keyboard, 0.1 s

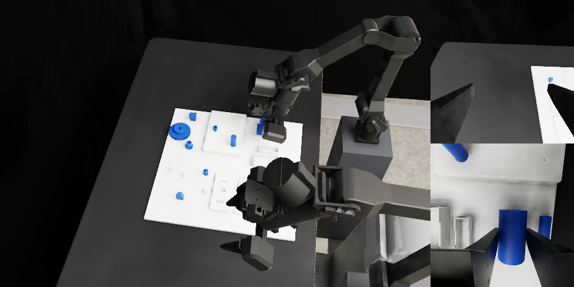R 151 1062 890, -24 97 3, 12 0 99, 28. L 29 812 445, -77 63 11, 13 -2 99, 86. Camera 1096, 0 79 62, 100 0 0

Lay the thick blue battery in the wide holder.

R> d1 f1 x7
